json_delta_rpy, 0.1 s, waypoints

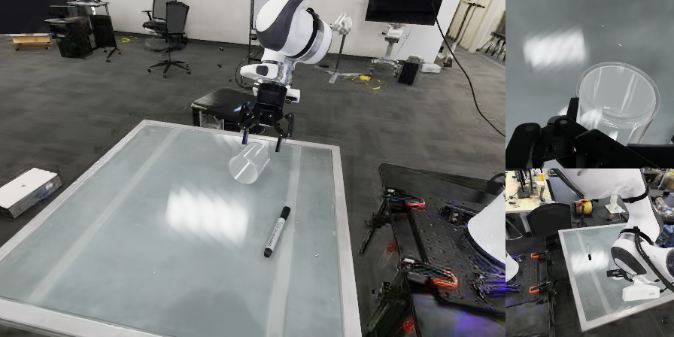R 537 -158 58, 6 49 -87, -99 15 2, 88. Camera 447 468 458, 14 -79 -59, -98 -21 5

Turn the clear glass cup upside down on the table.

{"arm": {"position": {"x": 11.3, "y": 5.7, "z": -6.5}, "rotation": {"roll": 12.3, "pitch": -2.7, "yaw": 0.2}}}
